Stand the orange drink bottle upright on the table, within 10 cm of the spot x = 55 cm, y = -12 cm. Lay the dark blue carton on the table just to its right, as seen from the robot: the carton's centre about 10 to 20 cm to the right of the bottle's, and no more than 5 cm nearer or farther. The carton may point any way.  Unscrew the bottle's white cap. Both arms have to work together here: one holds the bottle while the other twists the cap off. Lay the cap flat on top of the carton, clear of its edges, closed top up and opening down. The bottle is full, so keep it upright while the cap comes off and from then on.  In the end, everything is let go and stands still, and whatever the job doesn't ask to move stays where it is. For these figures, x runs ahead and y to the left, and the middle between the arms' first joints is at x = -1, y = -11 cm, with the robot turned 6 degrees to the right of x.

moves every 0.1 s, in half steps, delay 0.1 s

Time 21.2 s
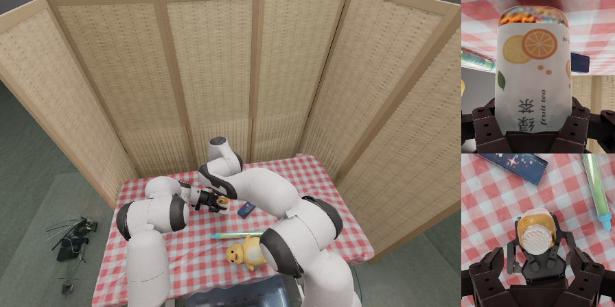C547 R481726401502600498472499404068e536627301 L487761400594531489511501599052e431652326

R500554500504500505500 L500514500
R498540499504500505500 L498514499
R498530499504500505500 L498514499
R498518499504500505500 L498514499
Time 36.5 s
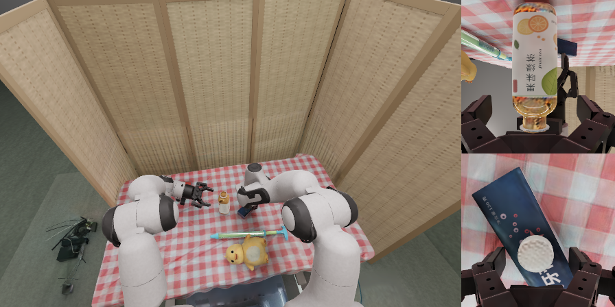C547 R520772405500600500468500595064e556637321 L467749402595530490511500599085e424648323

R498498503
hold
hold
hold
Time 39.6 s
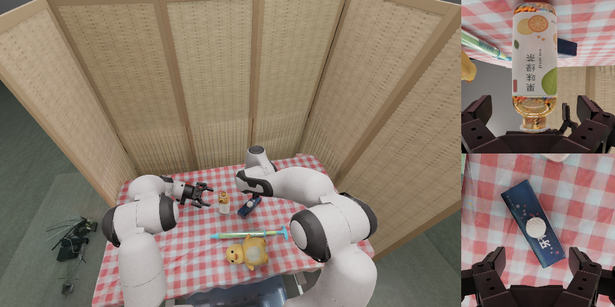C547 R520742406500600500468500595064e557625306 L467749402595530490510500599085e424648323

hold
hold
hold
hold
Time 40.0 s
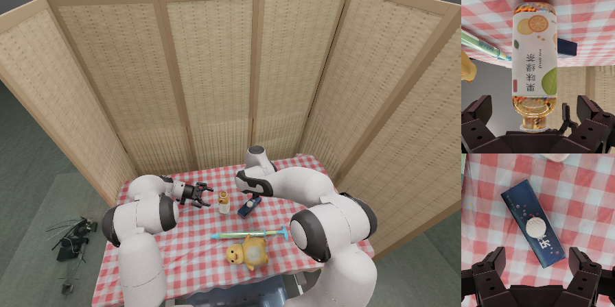C547 R520742406500600500468500595064e557625306 L467749402595530490510500599085e424648323

hold
hold
hold
hold
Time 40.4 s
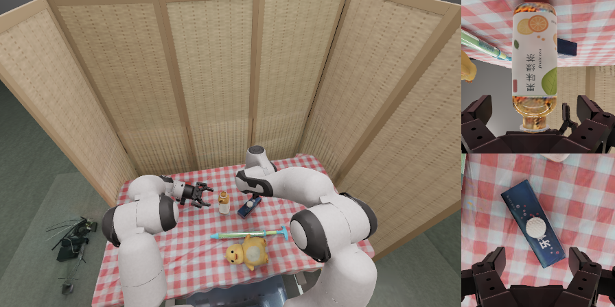C547 R520742406500600500468500595064e557625306 L467749402595530490510500599085e424648323

done
